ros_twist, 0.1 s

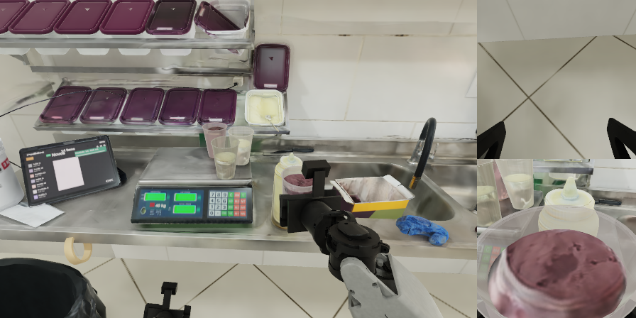R 573 -72 163, 95 13 -28, 14 -99 0, 69. L 586 276 -305, 77 4 -64, -3 -99 -10, 89. Base. Camera 151 59 494, 88 0 -48, 1 -100 0

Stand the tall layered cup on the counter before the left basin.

right_twist: {linear: {x: -0.001, y: -0.034, z: -0.020}, angular: {x: 0.03, y: 0.01, z: 0.00}}
right_gripper: {position: 0.065}
left_twist: {linear: {x: 0.000, y: 0.000, z: 0.000}, angular: {x: 0.00, y: 0.00, z: 0.00}}
left_gripper: {position: 0.089}
cmd_vel: {linear: {x: 0.001, y: -0.001}, angular: {z: -0.01}}
